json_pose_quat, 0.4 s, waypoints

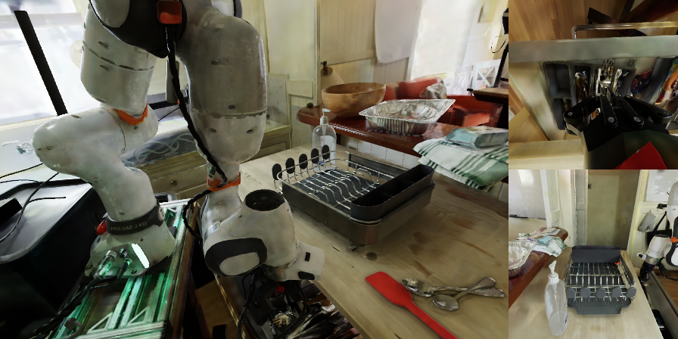R 355 -157 -84, 13 5 -99, -30 95 1, 8. Camera 274 -554 494, 6 90 -43, 99 -12 -11
{"arm": {"position": [0.355, -0.157, -0.084], "rotation": [0.068, -0.153, 0.986, 0.017], "gripper": 0.008}}

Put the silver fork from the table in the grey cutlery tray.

{"arm": {"position": [0.364, -0.152, -0.133], "rotation": [0.059, -0.115, 0.992, 0.009], "gripper": 0.000}}
